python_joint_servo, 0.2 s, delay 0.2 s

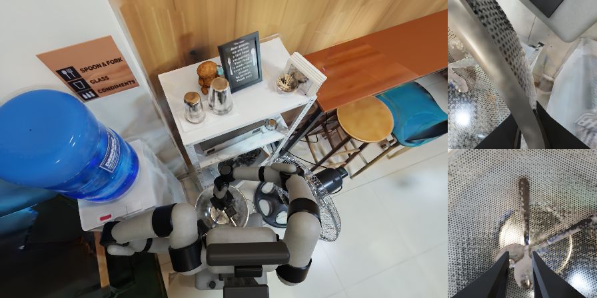R joints -46 9 -91 -81 -35 -47 -77, 174 32 -489, -38 -24 -90, -51 86 -1, 21. L joints -19 69 -109 -116 -77 43 -16, 97 154 -544, 35 -20 -91, -54 75 -38, 11. Camera 36 56 680, 36 -2 -93, -3 -100 1
right.servo_j([-0.804, 0.159, -1.596, -1.419, -0.611, -0.818, -1.342])
right.gripper.move(0.021)
left.servo_j([-0.337, 1.205, -1.910, -2.020, -1.345, 0.747, -0.284])
left.gripper.move(0.011)

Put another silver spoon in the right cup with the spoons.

right.servo_j([-0.654, 0.062, -1.579, -1.198, -0.766, -0.909, -1.278])
right.gripper.move(0.016)
left.gripper.move(0.000)
